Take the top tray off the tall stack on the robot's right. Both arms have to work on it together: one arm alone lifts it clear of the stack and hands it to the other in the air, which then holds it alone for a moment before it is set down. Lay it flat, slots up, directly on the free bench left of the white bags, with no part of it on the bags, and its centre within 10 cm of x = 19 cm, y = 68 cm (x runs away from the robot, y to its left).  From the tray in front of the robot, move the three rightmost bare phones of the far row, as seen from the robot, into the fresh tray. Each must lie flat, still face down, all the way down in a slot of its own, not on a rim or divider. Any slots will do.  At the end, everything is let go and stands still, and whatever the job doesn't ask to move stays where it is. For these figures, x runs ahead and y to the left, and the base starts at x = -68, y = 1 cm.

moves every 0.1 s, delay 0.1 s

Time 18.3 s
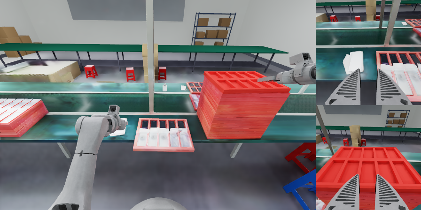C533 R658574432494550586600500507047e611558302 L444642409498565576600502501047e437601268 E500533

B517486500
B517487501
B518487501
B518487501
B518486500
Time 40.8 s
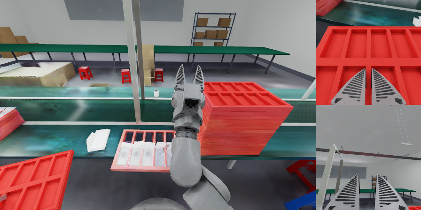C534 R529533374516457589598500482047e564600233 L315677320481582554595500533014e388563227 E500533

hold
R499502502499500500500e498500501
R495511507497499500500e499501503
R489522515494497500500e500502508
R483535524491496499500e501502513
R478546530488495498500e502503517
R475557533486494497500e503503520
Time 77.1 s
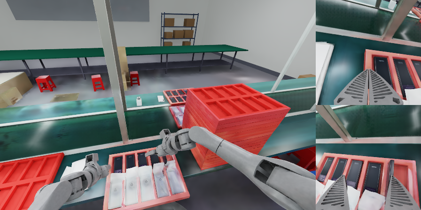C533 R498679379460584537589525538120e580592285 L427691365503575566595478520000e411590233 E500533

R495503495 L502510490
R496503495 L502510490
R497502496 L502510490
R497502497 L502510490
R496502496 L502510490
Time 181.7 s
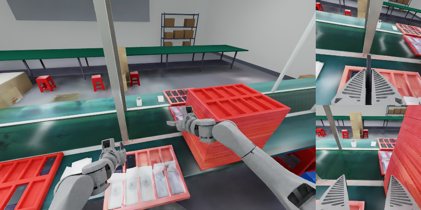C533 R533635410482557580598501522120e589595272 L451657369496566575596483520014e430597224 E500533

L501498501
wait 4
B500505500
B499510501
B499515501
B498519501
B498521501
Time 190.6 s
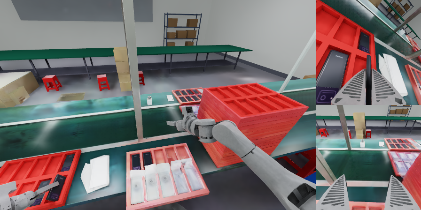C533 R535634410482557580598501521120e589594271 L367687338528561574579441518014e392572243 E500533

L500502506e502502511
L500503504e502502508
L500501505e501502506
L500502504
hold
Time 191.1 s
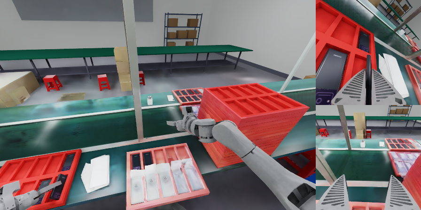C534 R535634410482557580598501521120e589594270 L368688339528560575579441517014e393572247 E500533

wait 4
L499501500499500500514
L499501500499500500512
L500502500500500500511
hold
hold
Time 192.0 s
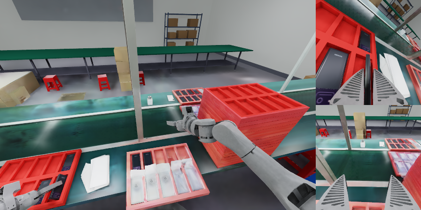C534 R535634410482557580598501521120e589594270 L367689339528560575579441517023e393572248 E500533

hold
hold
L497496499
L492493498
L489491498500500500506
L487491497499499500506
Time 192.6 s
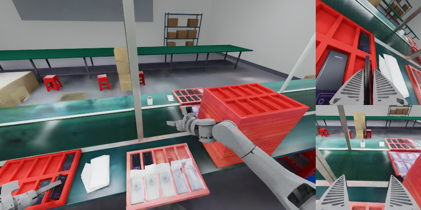C534 R535634410482557580598501521120e589594270 L366687339528560575579441517025e392571249 E500533

L487490497499499500506
L485489497e495491510
L480480497501500500510e493487507
L473471496501500501508
L476458499501499500519
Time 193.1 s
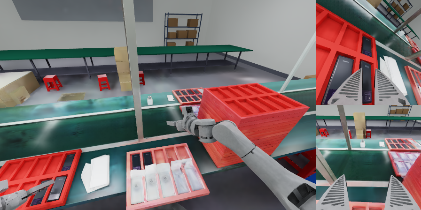C534 R535634410482557580598501521120e589594270 L359680337529560575579442517035e389566249 E500533

L479451494499499499516
L482449489498501500520
L483451488498501500513
L490472492498500500507
L497494494
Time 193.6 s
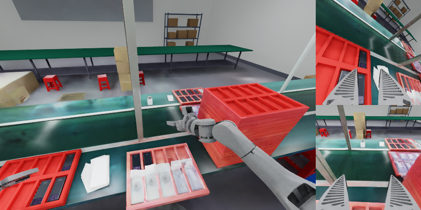C534 R535634410482557580598501521120e589594270 L350656336529559575579441516062e384556237 E500533

L499502497
L498499501e498496502
L498499501
L497499499
hold
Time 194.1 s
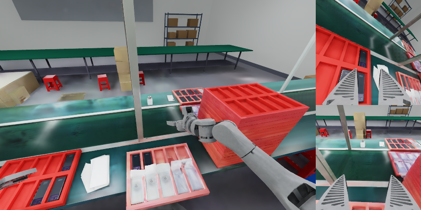C534 R535634410482557580598501521120e589594270 L349655335529560574579441517062e383554236 E500533

hold
hold
hold
hold
hold
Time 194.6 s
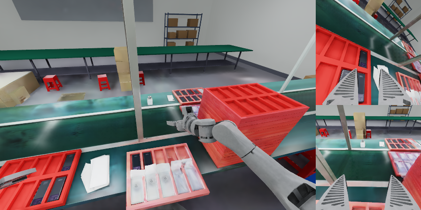C534 R535634410482557580598501521120e589594270 L349655335528560575579441518062e383554235 E500533

hold
hold
hold
hold
hold
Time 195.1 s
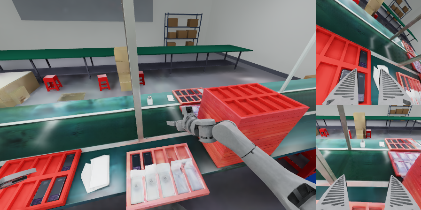C534 R535634410482557580598501521120e589594270 L349655335528560575579441518062e383554235 E500533

hold
hold
hold
hold
hold
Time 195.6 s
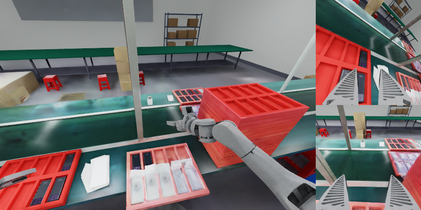C534 R535634410482557580598501521120e589594270 L349655335528560575579441518062e383554235 E500533

done
